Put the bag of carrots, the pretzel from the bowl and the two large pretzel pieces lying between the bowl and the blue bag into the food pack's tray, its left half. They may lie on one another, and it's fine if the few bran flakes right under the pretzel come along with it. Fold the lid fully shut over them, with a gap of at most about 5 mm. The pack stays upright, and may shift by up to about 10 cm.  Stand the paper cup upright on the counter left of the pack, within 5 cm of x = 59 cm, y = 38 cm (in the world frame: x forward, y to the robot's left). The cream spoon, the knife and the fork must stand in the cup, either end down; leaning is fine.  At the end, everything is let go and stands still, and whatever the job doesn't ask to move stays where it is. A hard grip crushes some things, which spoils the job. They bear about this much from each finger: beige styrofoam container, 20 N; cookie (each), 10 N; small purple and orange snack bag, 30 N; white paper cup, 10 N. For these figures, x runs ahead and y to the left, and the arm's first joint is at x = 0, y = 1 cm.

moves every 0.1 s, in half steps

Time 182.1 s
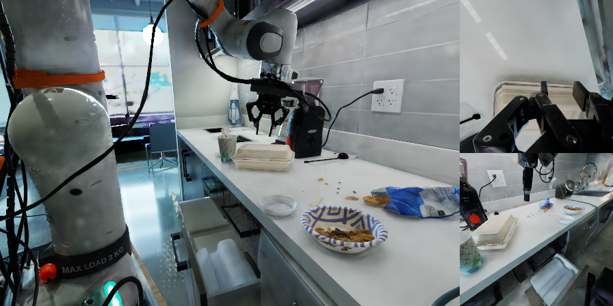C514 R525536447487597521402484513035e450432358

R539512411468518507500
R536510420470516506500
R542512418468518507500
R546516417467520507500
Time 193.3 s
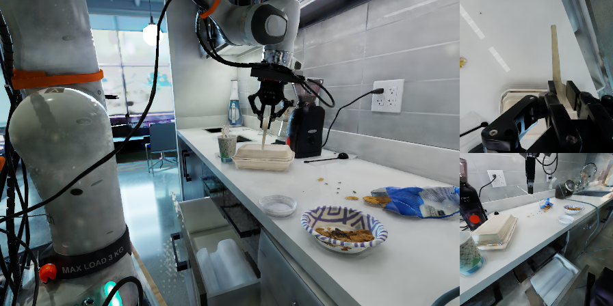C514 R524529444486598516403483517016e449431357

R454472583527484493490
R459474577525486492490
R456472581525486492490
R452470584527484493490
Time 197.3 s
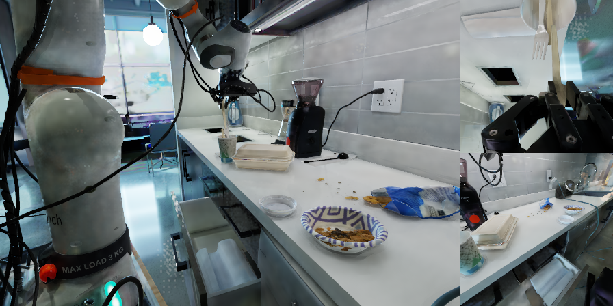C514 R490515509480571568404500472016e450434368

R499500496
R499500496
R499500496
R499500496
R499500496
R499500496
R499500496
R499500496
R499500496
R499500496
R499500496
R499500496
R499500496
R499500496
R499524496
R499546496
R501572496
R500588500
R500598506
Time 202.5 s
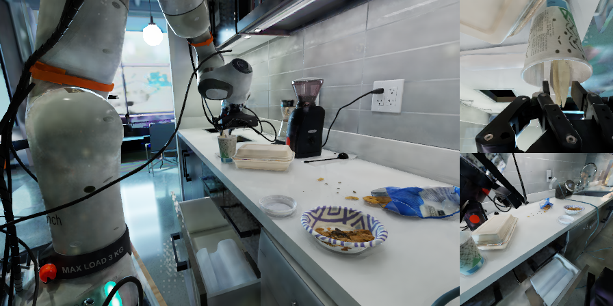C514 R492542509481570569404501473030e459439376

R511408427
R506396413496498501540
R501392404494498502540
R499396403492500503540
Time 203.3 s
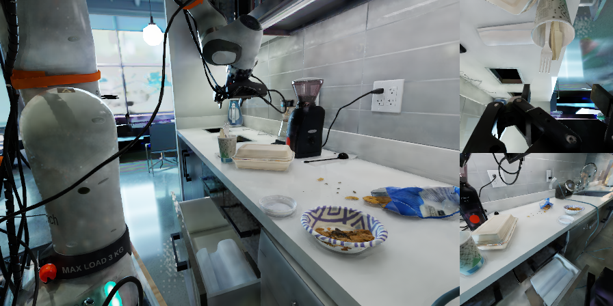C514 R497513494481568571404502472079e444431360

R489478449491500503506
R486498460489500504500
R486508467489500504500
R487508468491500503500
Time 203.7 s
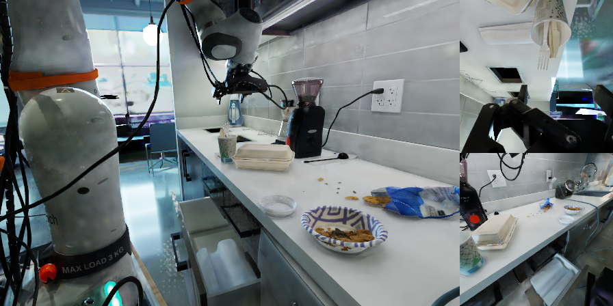C514 R497511492481568570404502472082e441430358

R488506470491500503500
R492502475492500503500
R494498481
R495496491
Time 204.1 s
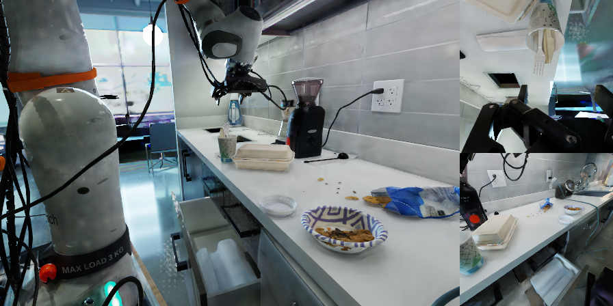C514 R496512488480571568404500472082e440430356

R497498497
hold
R499502504
R499502504
R500502506
R502500506
R502500506
R502500506
R504500505
R504500505
R504500505
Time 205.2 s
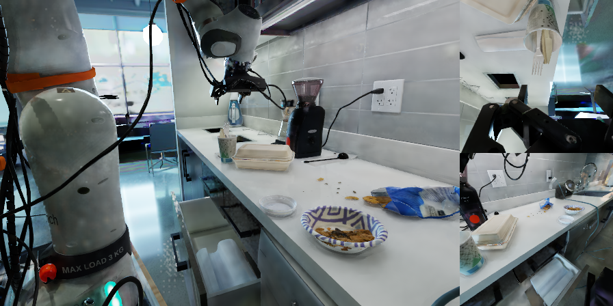C514 R495512488480571568404500472082e439430356

R504500505
R502502506
R502500506
R504500505
R503498503
R503498503
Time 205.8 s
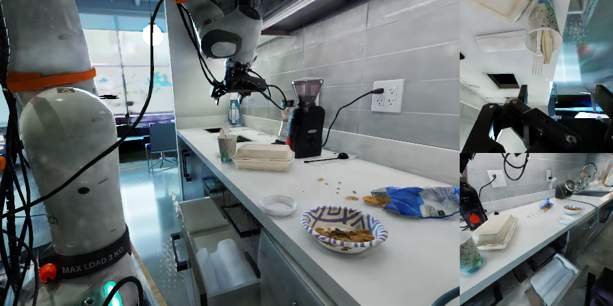C514 R496512488480571568404500472082e439430356

hold
hold
hold
hold
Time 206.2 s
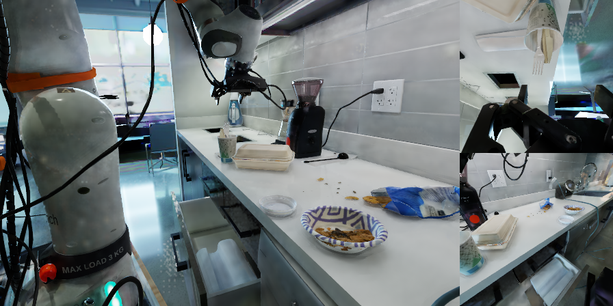C514 R496512488480571568404500472082e440430356

hold
hold
hold
hold
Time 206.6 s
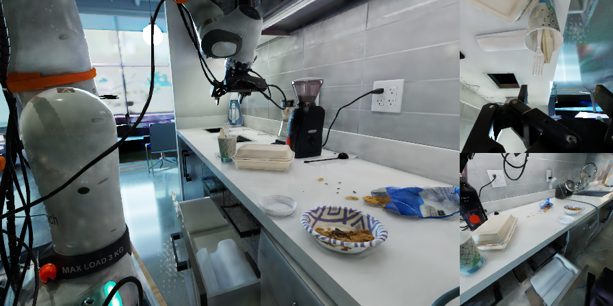C514 R496512488480571568404500472082e440430356

hold
hold
hold
hold
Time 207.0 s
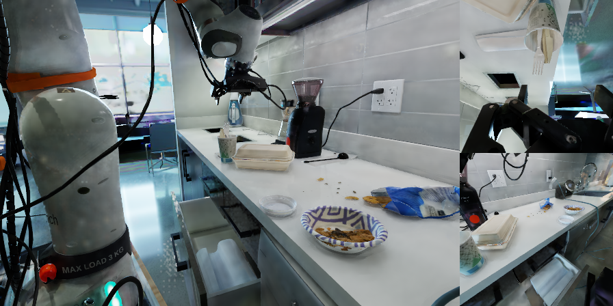C514 R496512488480571568404500472082e440430356

done
